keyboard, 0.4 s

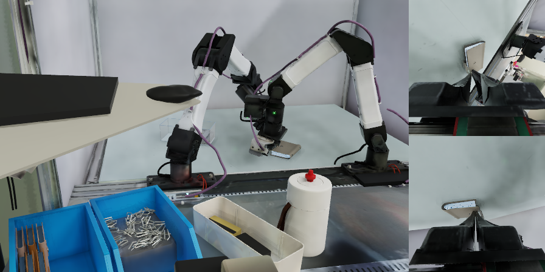R 243 502 1269, 2 94 33, -86 -15 49, 0. L 244 466 1315, 66 71 -25, 60 -70 -39, 22. Camera 534, 0 35 94, 100 0 0

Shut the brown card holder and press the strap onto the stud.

R> f2 s1 L> a4 f5 w3
